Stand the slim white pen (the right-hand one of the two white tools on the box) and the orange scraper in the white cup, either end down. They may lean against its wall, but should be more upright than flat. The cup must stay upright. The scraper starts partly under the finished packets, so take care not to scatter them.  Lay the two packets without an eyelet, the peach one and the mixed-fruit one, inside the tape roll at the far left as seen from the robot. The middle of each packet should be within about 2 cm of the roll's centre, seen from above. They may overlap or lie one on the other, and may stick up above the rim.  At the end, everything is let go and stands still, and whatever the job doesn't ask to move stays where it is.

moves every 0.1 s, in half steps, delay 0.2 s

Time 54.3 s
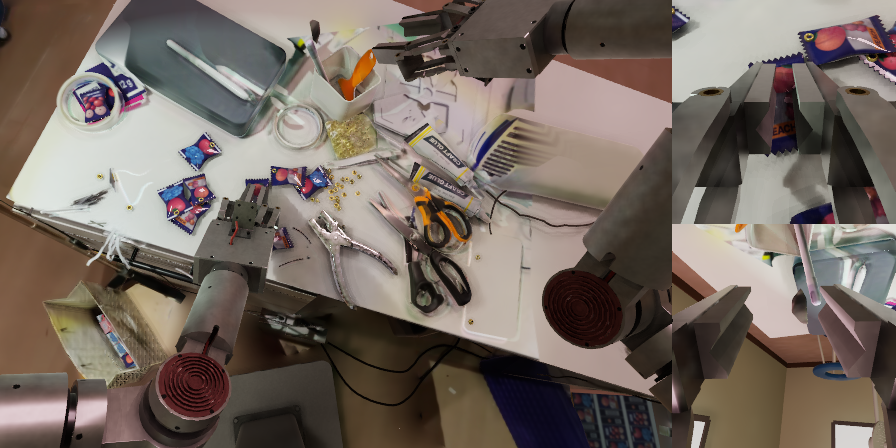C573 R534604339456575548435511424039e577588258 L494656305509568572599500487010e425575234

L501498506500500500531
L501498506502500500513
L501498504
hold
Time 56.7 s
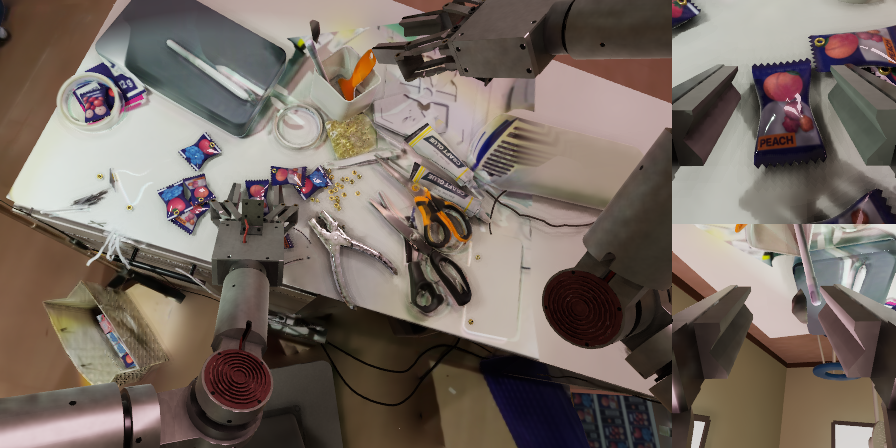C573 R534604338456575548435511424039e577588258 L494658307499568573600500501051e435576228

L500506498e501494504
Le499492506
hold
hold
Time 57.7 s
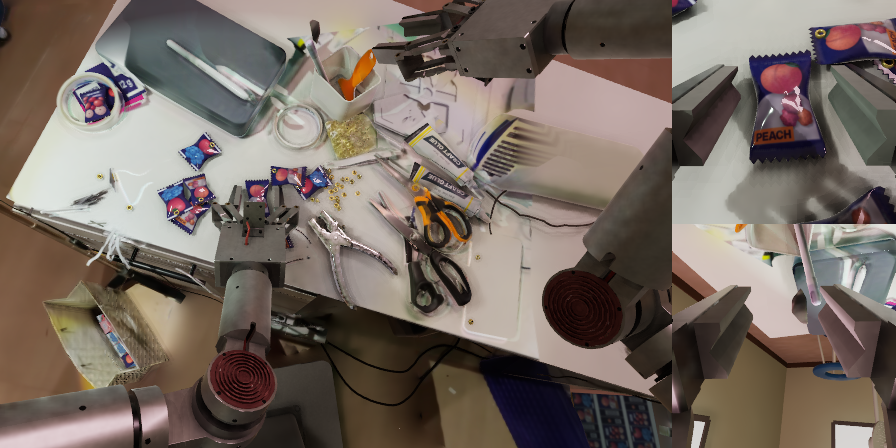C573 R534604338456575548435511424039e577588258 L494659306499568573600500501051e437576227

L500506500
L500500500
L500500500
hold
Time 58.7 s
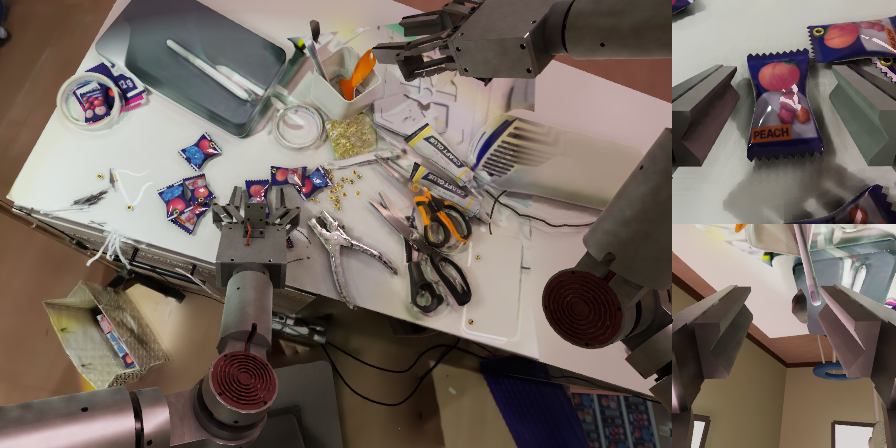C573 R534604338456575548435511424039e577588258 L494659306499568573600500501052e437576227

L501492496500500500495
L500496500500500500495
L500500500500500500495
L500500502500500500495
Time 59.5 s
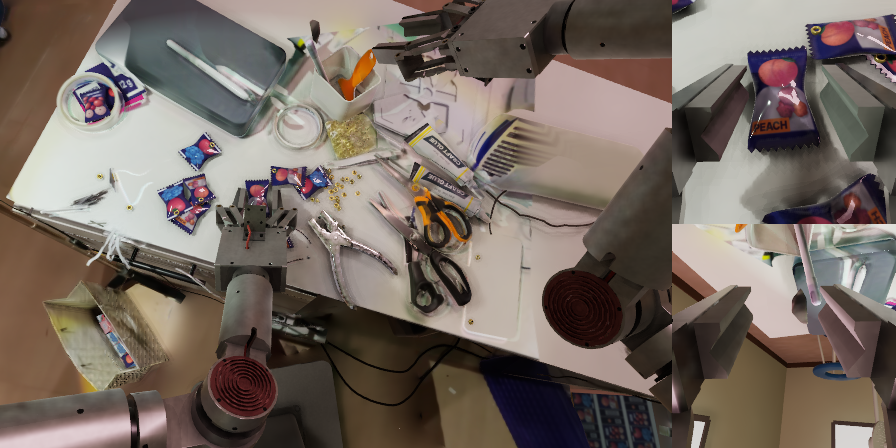C573 R534604338456575548435511424039e577588258 L495658305499568573600500501041e436575228

L500500500500500500495
L500500500500500500495
L500500500500500500495
L500500500500500500495
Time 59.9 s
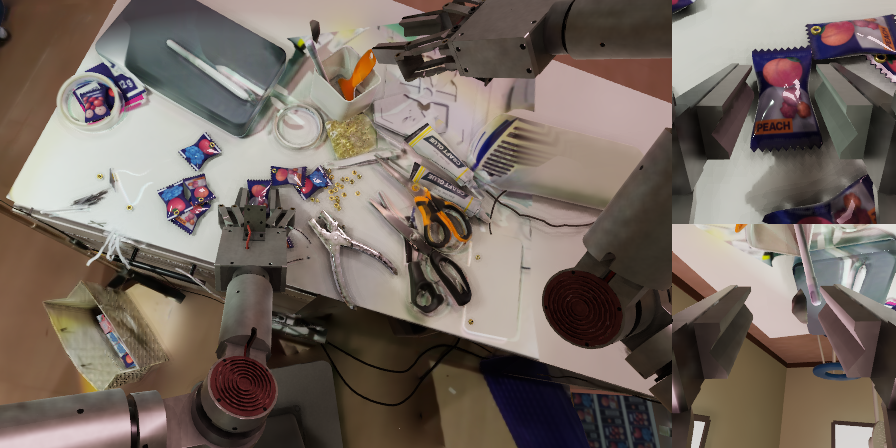C573 R534604338456575548435511424039e577588258 L495658305499568573600500501036e436575228

L500500500500500500495
L500500500500500500495
L500500500500500500495
L500500500500500500495
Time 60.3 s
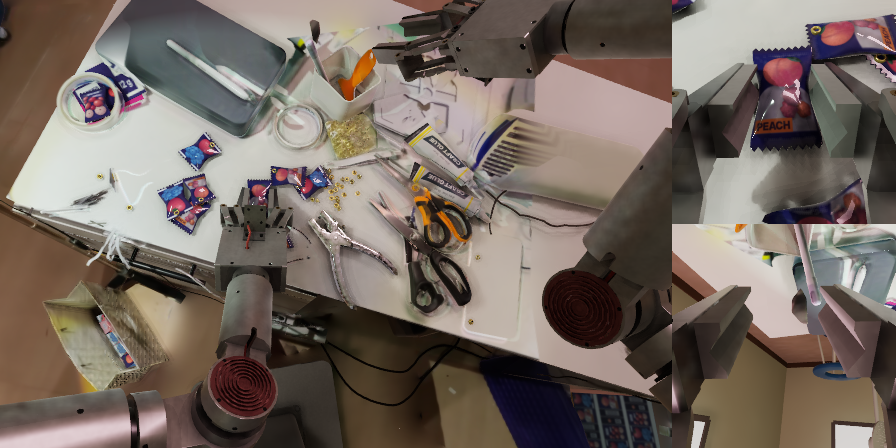C573 R534604338456575548435511424039e577588258 L495658305499568573600500501030e436575228

L500500500500500500495
L500500500500500500495
L500500500500500500508
hold
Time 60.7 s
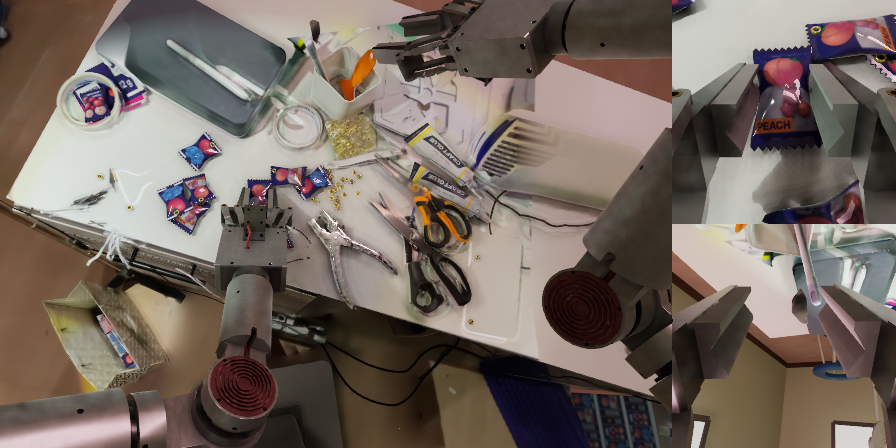C573 R534604338456575548435511424039e577588258 L495658305499568573600500501029e436575228

hold
hold
L500490500
L500480500
L491444507
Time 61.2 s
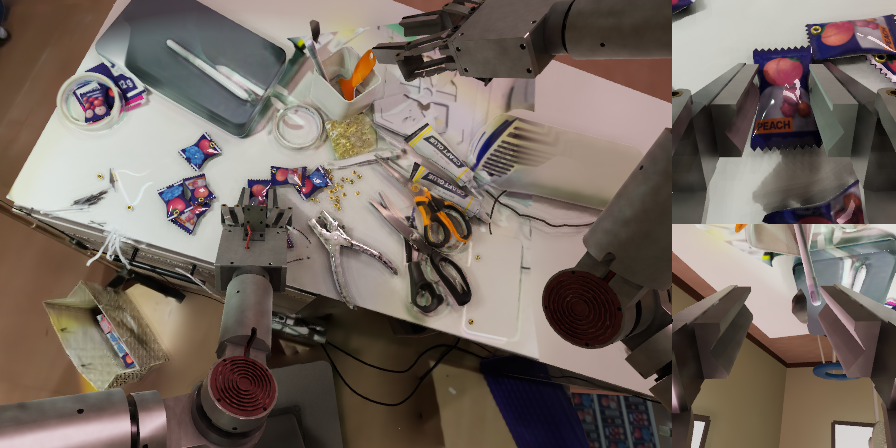C573 R534604338456575548435511424039e577588258 L495658305499568573600500501029e436574228

L482414511
L457402527
L439404537
L455442529
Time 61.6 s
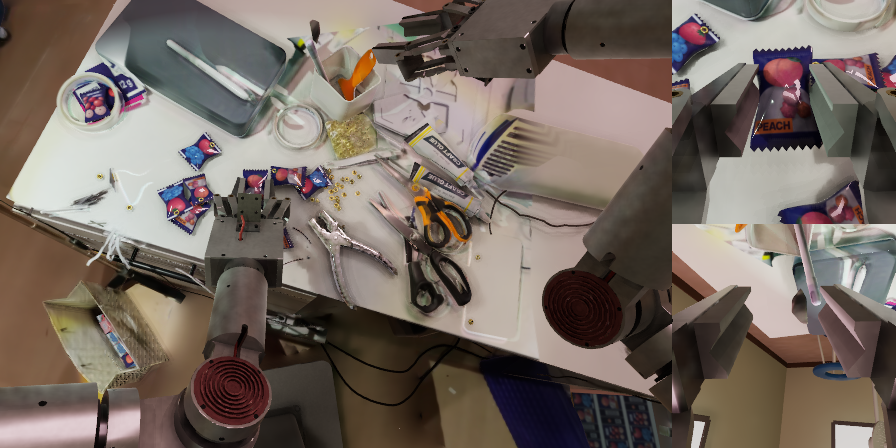C573 R534604338456575548435511424039e577588258 L492646306500569573600500501029e432569234

L484480514
hold
hold
hold
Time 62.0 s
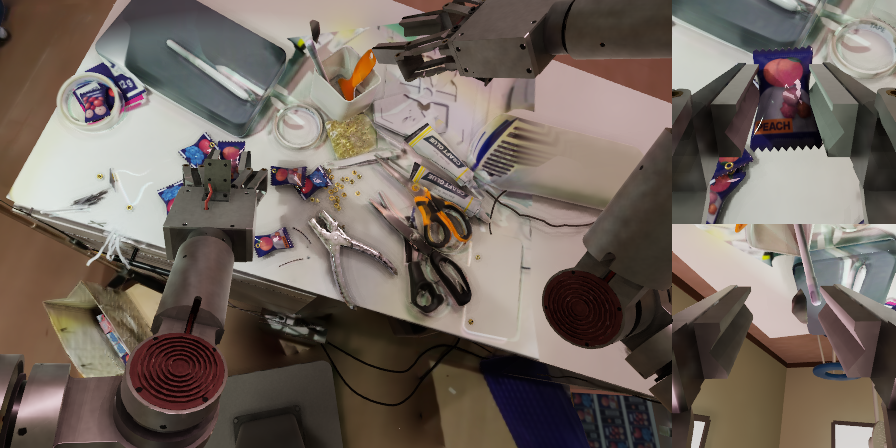C573 R534604338456575548435511424039e577588258 L485636310499568573600500502029e423563239

L504496503e498502500
L510488512501500494500e494510499
L517478521502502488500e486520498
L513472535502502486500e481530495
L498468550504498487500e481540493
L477470563504492487500e478546488
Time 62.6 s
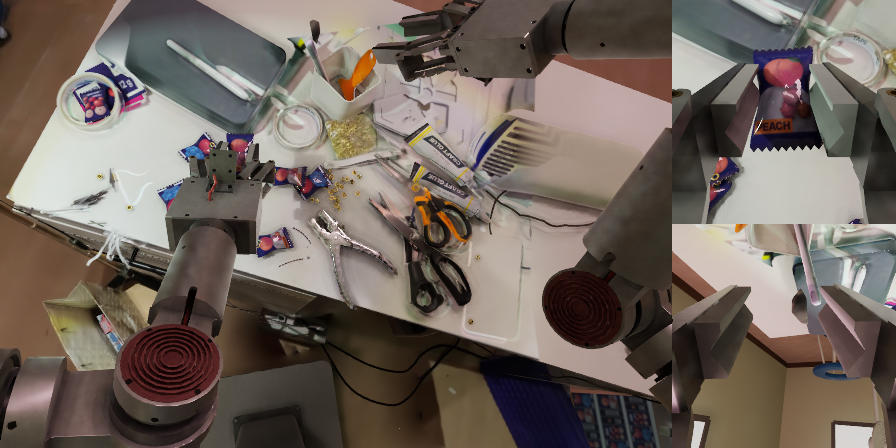C573 R534604338456575548435511424039e577588258 L488632313504567574600495500029e422566239

L448478570504488488500e474552484
L417494573503486492500e469558481
L387516573501482496500e467560476
L360536564498478502500e468560474
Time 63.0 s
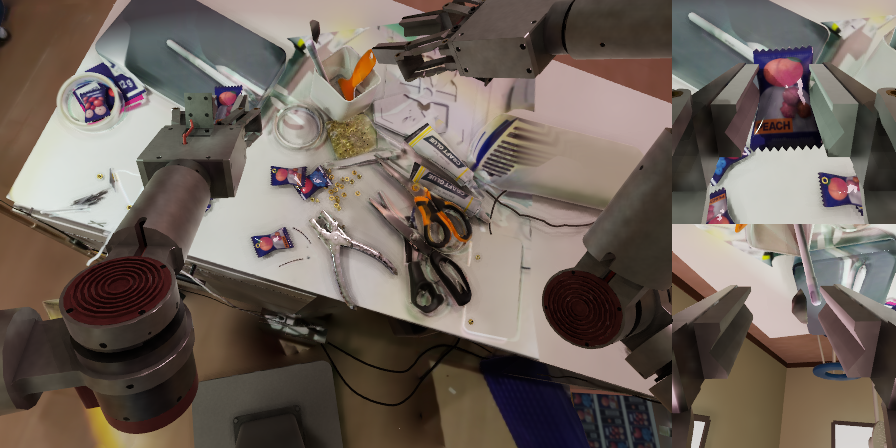C573 R534604338456575548435511424039e577588258 L482625327505564577599487504029e417575237

L347556546497478508500e470556471
L343568529494480511500e471554469
L350576512490482511500e475548469
L370572499490484511500e480538472
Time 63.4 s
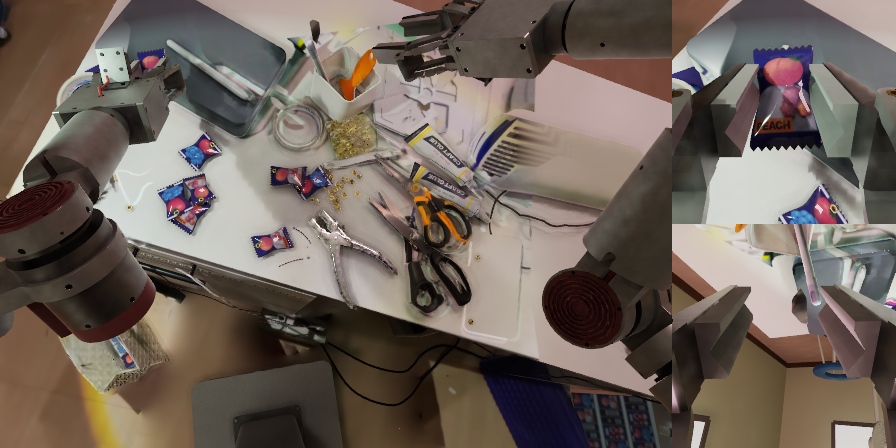C573 R534604338456575548435511424039e577588258 L453632340493564576598490518029e411586232

L400560492490488509500e487528480
L440536492495494505500e492516487
L478514496e497506495
L496506499
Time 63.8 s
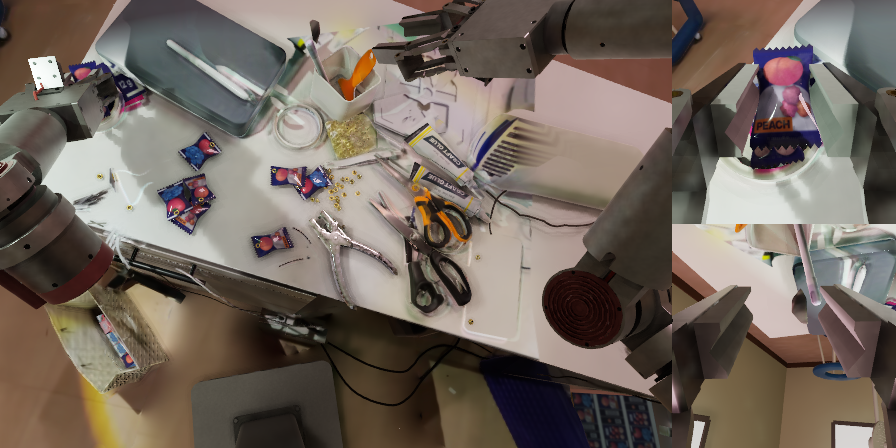C573 R534604338456575548435511424039e577588258 L429645340481568571596499527029e407594227

L500500500
hold
hold
L500508498
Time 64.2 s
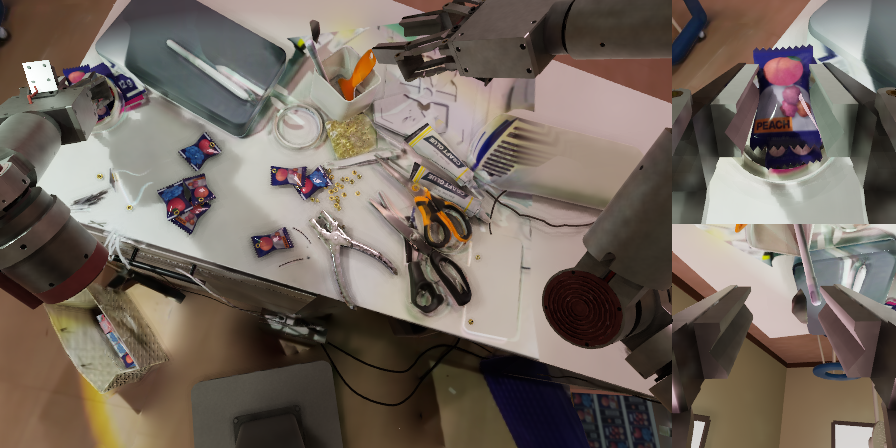C573 R534604338456575548435511424039e577588258 L427646340480568571596499528029e407595226

L502516498
L505518497
L507518497
L504518499
L502518498e495492507
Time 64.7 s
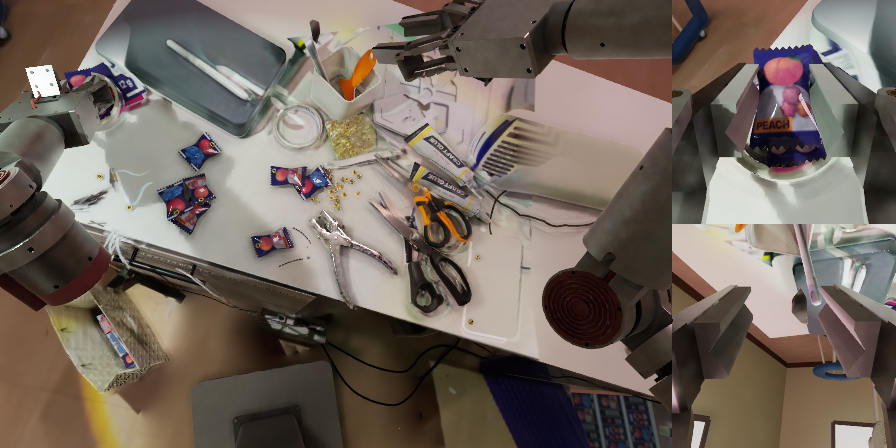C573 R534604338456575548435511424039e577588258 L427648340480567571596499528029e407595226

L500514498e492492509
L496510501
L498506502500498500514
L500502500500500500509
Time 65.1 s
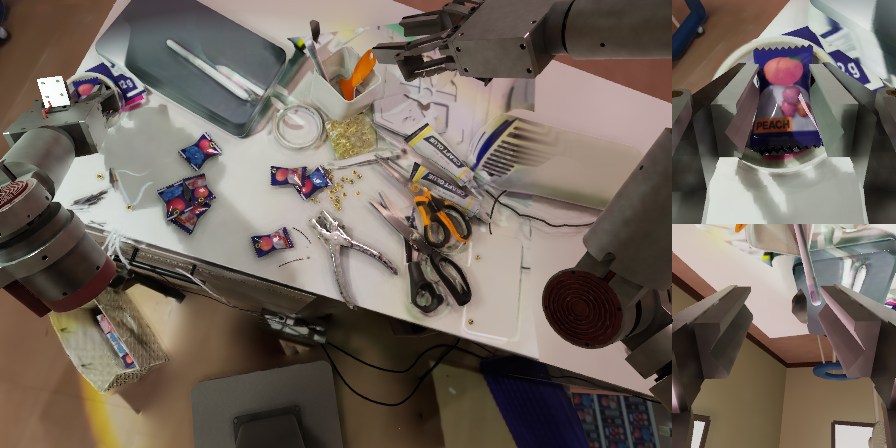C573 R534604338456575548435511424039e577588258 L428652339480568571596499528029e406595226

L502498500500500500505
hold
hold
hold
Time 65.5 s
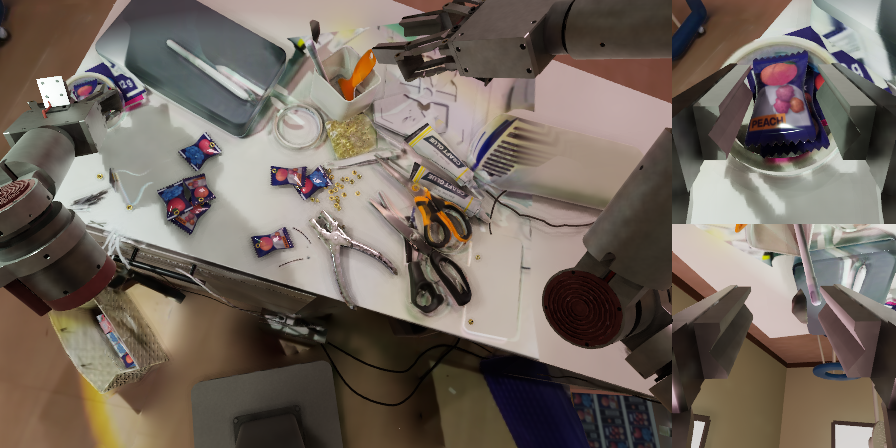C573 R534604338456575548435511424039e577588258 L428653339480568571596499528038e406595226

L501488496
L501478494
L504458488500500500516
L505442485500500500516
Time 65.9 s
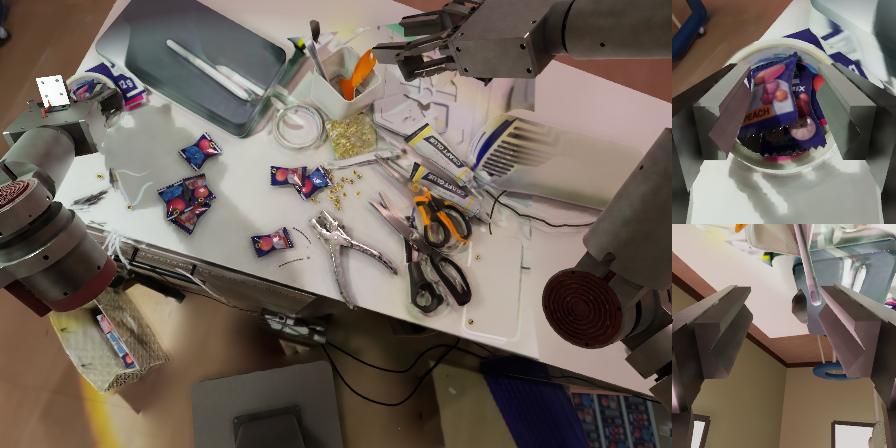C573 R534604338456575548435511424039e577588258 L428651339480568571596499528038e406594226

L505428483500500500511e483482517
L503420480e484478522
L499448492
L500484500
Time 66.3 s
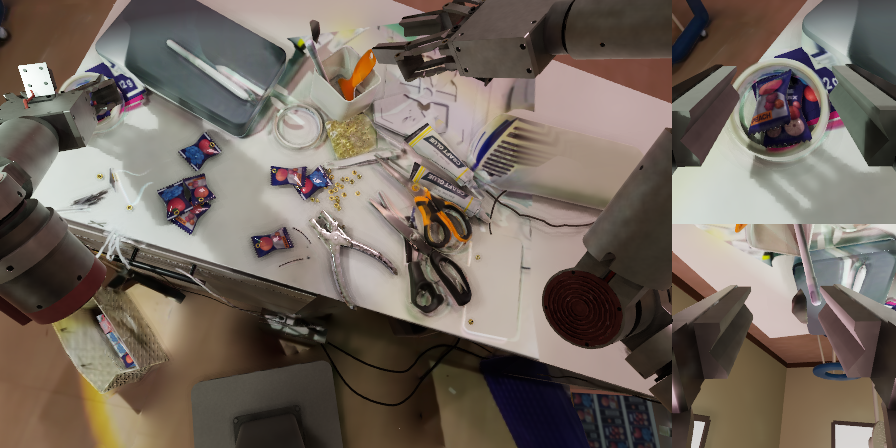C573 R534604338456575548435511424039e577588258 L430639335480568571596500528052e404593228

hold
hold
hold
hold
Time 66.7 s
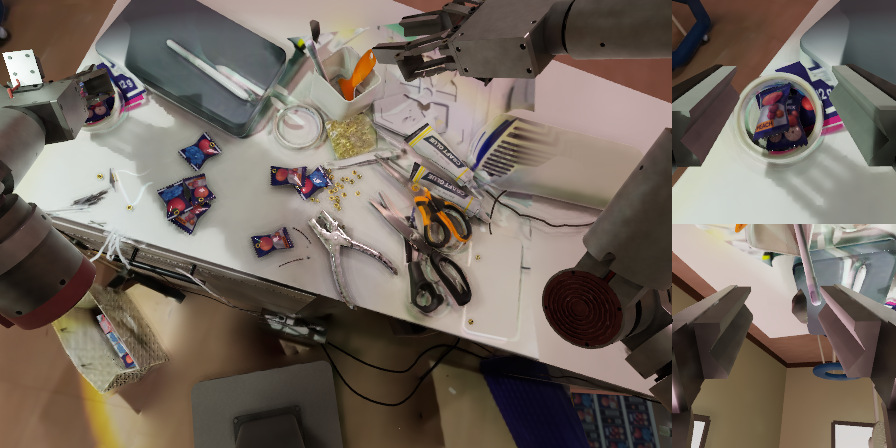C573 R534604338456575548435511424039e577588258 L430634335480567571596499528052e403591229

hold
hold
hold
hold
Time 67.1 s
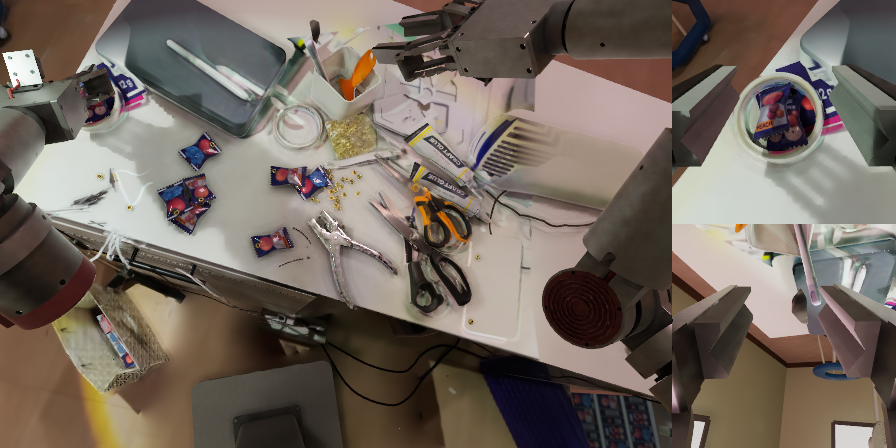C573 R534604338456575548435511424039e577588258 L430634335480568571596499528052e403591229

hold
hold
hold
hold
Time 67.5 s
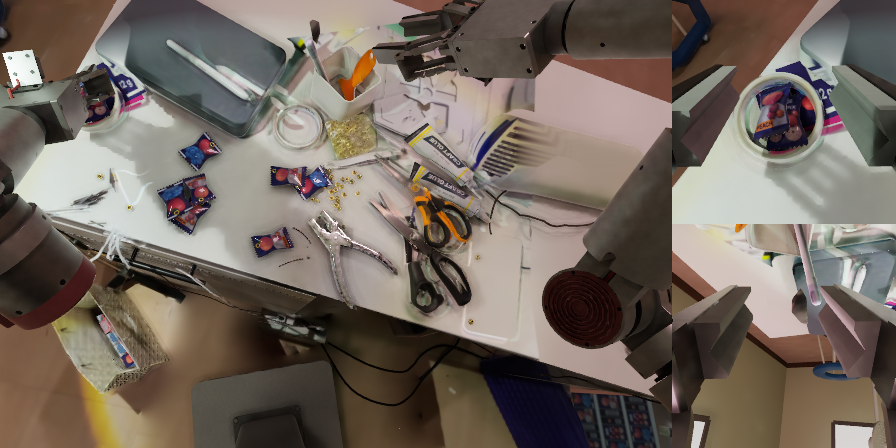C573 R534604338456575548435511424039e577588258 L430634335480568571596499528052e403591229

hold
hold
hold
hold
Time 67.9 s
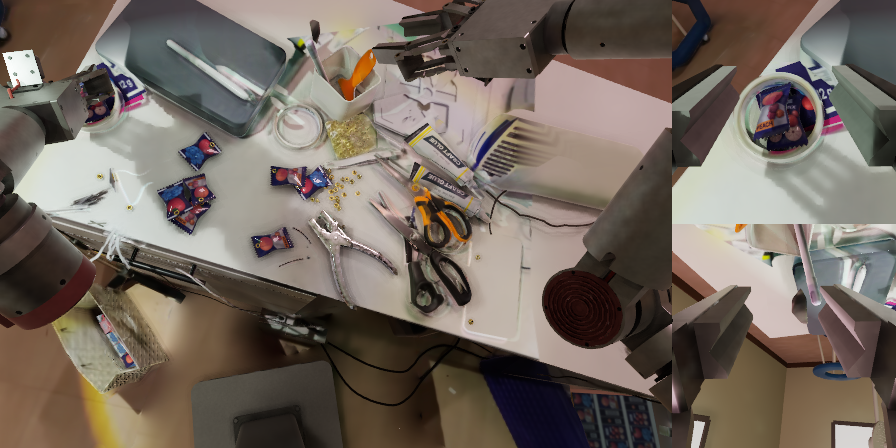C573 R534604338456575548435511424039e577588258 L430634335480568571596499528052e403591229

done
